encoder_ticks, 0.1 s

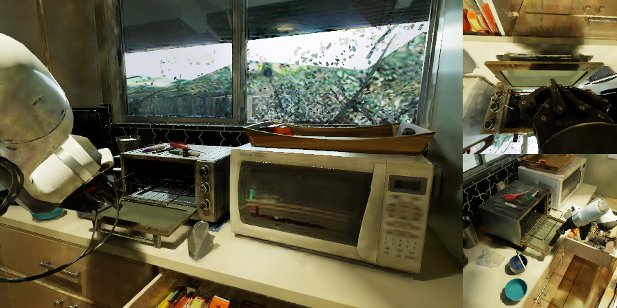R joints -94 48 101 -145 -99 143 68, 543 93 124, 61 9 -78, -14 99 0, 0. Camera 32 -610 437, 86 48 -18, 49 -87 -1
973,2592,3199,393,922,3680,2820,0

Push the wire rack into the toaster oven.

1048,2589,3147,457,940,3680,2794,0
